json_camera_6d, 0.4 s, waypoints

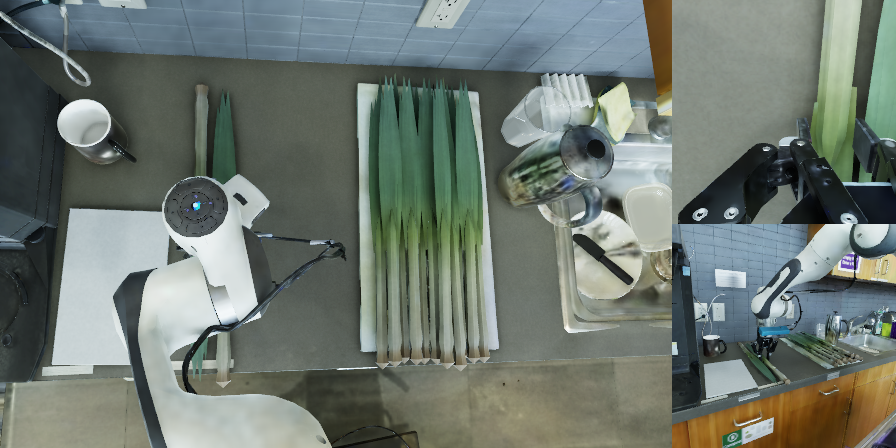R -200 42 836, -14 17 98, -99 2 -15, 36. Camera 998, 14 -18 -97
{"arm": {"position": [-0.200, 0.042, 0.836], "rotation": [0.042, 0.985, -0.168, -0.989, 0.017, -0.145], "gripper": 0.036}}

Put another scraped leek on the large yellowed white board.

{"arm": {"position": [-0.199, 0.042, 0.835], "rotation": [0.043, 0.985, -0.168, -0.989, 0.019, -0.144], "gripper": 0.033}}
